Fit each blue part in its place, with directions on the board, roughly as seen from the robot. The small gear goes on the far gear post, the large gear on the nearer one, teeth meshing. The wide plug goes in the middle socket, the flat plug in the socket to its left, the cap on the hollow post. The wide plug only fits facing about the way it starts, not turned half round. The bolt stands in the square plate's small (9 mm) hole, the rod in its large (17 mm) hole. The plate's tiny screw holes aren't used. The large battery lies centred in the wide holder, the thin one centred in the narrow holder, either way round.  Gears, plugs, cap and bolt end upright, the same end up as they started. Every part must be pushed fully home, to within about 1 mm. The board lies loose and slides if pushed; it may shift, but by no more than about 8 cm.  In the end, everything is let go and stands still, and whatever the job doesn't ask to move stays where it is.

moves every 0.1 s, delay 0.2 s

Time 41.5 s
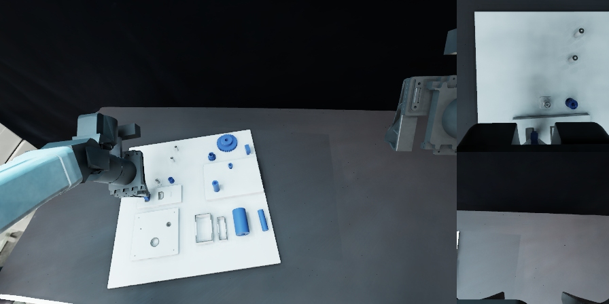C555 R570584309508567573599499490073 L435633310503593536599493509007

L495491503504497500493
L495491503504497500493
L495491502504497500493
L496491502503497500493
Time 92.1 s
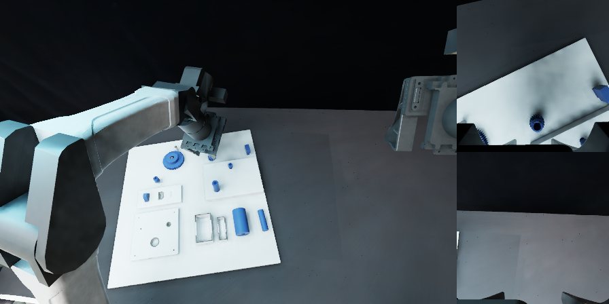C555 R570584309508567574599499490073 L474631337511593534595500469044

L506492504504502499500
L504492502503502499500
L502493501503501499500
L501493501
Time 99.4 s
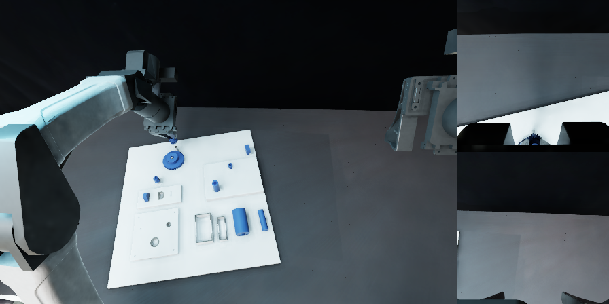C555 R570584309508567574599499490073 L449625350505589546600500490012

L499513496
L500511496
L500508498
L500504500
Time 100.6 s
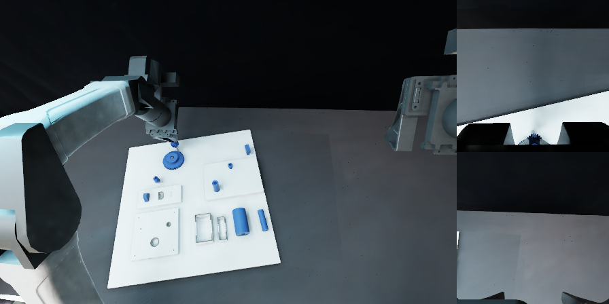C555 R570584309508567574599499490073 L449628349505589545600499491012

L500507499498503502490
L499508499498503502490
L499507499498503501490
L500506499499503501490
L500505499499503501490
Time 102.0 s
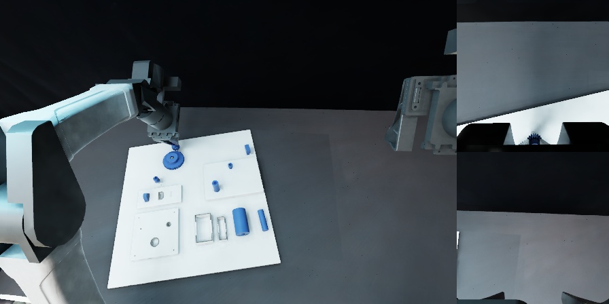C555 R570584309508567574599499490073 L449631349505590543600500490012

L500510501499501501490
L501507500
L501505500499500501490
L500505499
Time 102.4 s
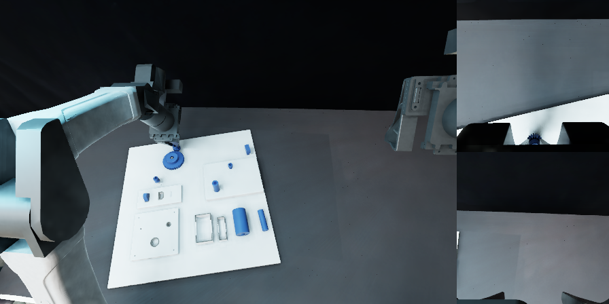C555 R570584309508567574599499490073 L449634350504590542600500490012

L500507498498499500490
L500505498
L501504498
L501502498
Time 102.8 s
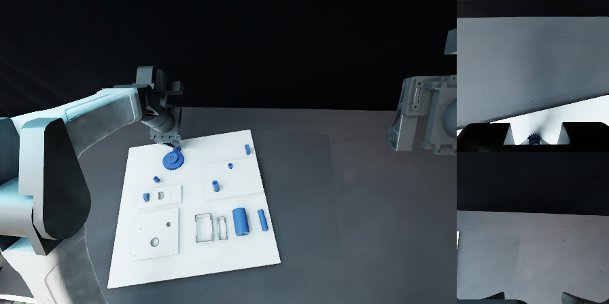C555 R570584309508567574599499490073 L449636350504591542600500491012

L501502498
L501502498
L500502498
L500502498
L500502498
L500502498
L500502498
L500502498
L500502498
L500502498
L500497499500500500516
L501491499500500500516
L503482499500501500515
L505471500
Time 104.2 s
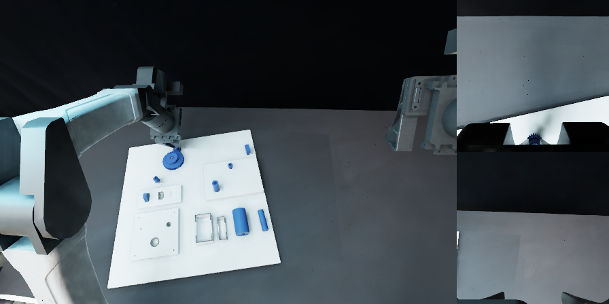C555 R570584309508567574599499490073 L449636349504591541600500491030

L508457503
L512446506505501500500
L526443503505499500500
L538444498505496500500
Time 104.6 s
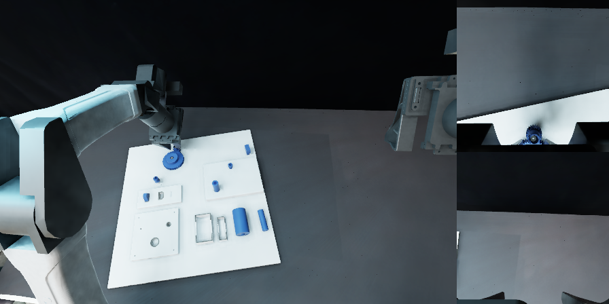C555 R570584309508567574599499490073 L449632348504593537600499492028

L546453494505494500500
L547462492505492500500
L537468493505491500500
L534469496506489500500
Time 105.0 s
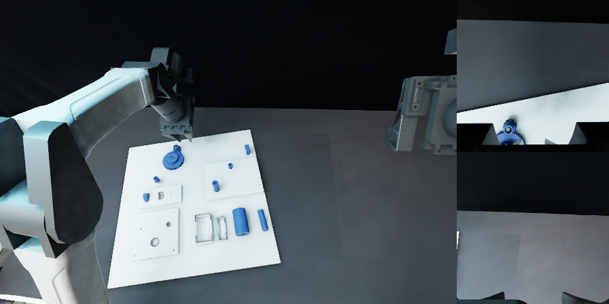C555 R570584309508567574599499490073 L463625346503593536600499494028

L535471499507488500500
L532473501507489500500
L537478499506490500500
L538484498504489500500
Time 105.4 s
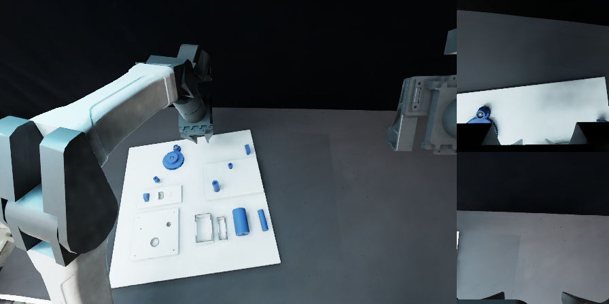C555 R570584309508567574599499490073 L475622343499593537600500503028

L533487498504490500500
L535487496503490500500
L537486495504490500500
L531484498504491500500
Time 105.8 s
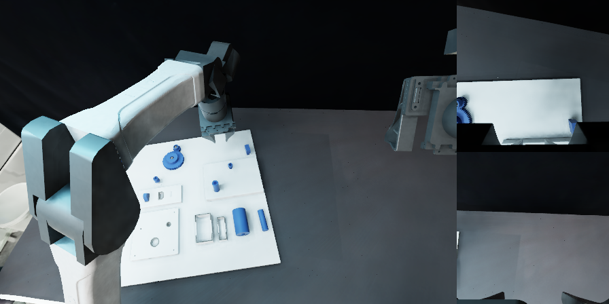C555 R570584309508567574599499490073 L486622341496593537599500511028

L529491497504493500500
L523496498504494500500
L520500499504495500500
L518498501504496500500
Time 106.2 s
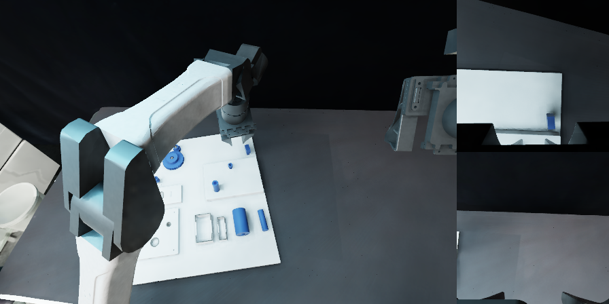C555 R570584309508567574599499490073 L496623339492593536598501518028

L515496505505498499500
L512494508506499499500
L510492509506499498500
L510493510507500498500
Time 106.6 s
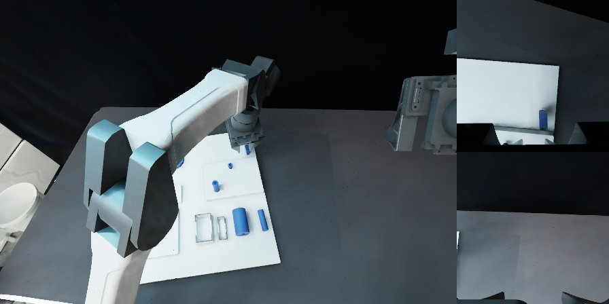C555 R570584309508567574599499490073 L500628337490593534598503521028

L511494510507500498500
L512495511507501498500
L512497510506501498500
L511497510506501498500
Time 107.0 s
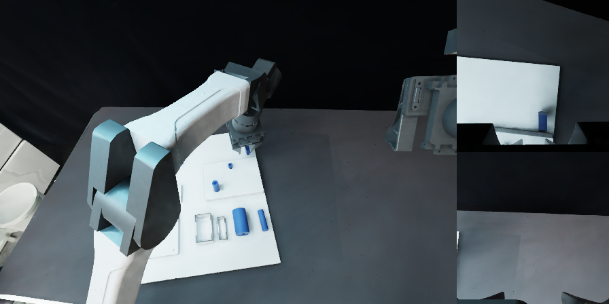C555 R570584309508567574599499490073 L500629337489593535597503523028

L510493510506501498500
L509489510507501498500
L509487510507502497500
L509487510507502497500
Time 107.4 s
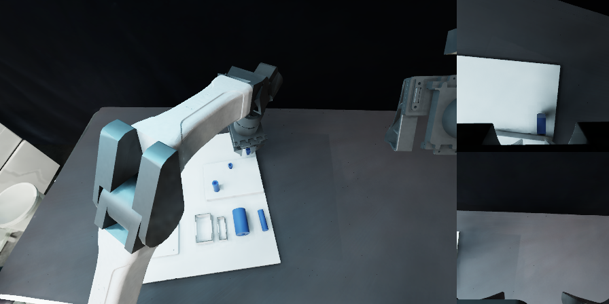C555 R570584309508567574599499490073 L500632337489593534597504523028

L509487509507502498500
L508488507506502498500
L506489505505501499500
L503489504504501499500
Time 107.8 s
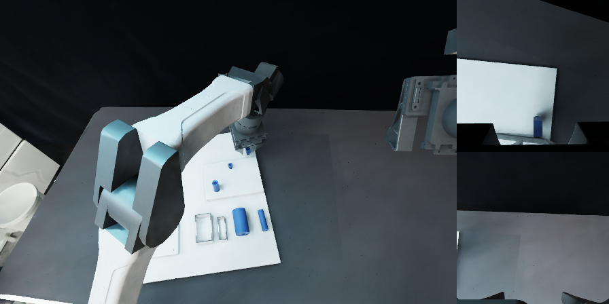C555 R570584309508567574599499490073 L502632339490592537597502522028

L500490503
L499490502
L499491501
L499491500
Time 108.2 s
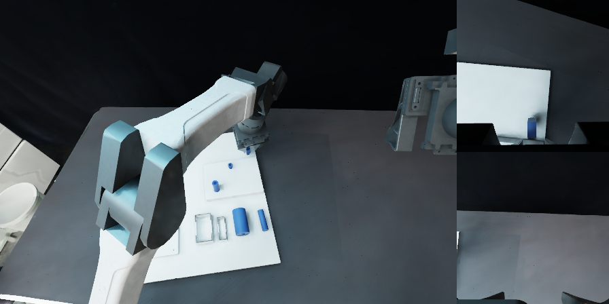C555 R570584309508567574599499490073 L503631340490592539598501522028

L499492500
L498494500
L498499499
L498502499
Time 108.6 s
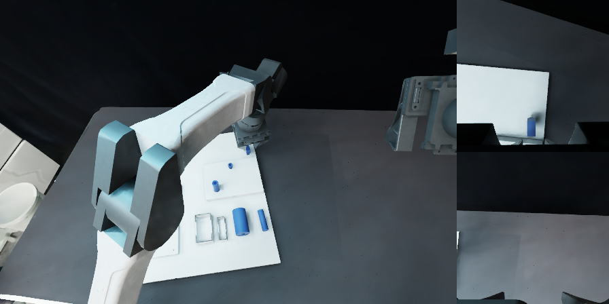C555 R570584309508567574599499490073 L503628340491591541598500522028

L498504499
L498504499
L498504499
L498504499
L499504498
L499504498
L499503499
hold
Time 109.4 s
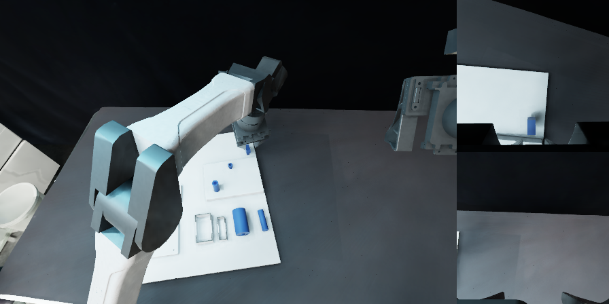C555 R570584309508567574599499490073 L503629340491591540598500522028

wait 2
L499505502
L497509505
L497512506
L497514507
L497516508
L497518508
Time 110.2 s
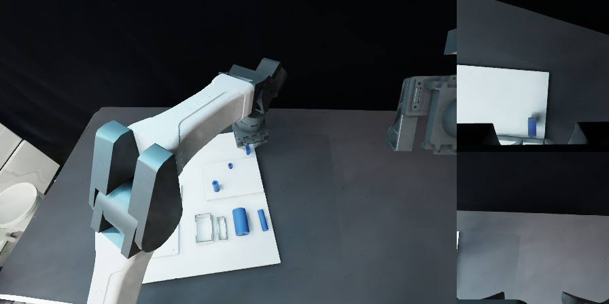C555 R570584309508567574599499490073 L503629340491591541598500521028

L498521507
L498524506
L498525504497499501500
L498524502496499501500
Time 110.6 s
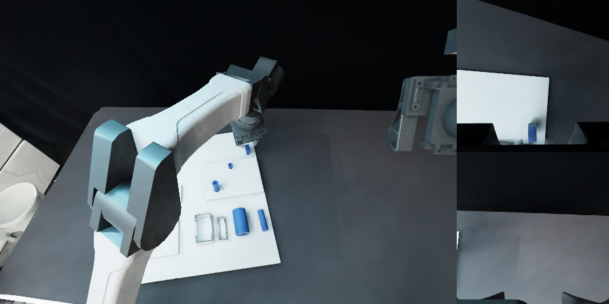C555 R570584309508567574599499490073 L502629342492590543598499521028

L498522501496500501500
L499519501497500501500
L499517501
L499517501
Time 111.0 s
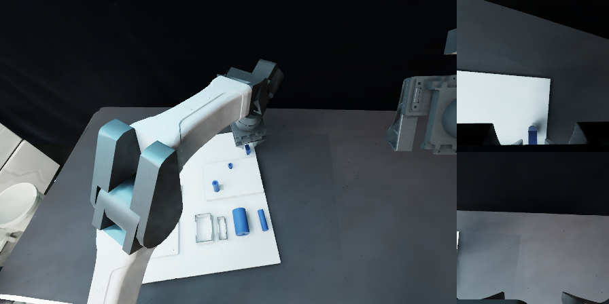C555 R570584309508567574599499490073 L502631343492590542598499521028

L499515501
L499510501
L501504501
L502499501
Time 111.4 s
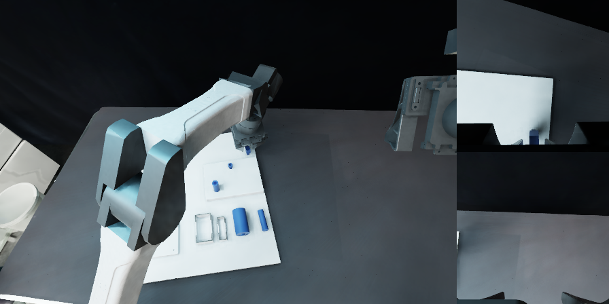C555 R570584309508567574599499490073 L501636343490591539598502522028

L503497500
L503498500
L502498499
L502498499
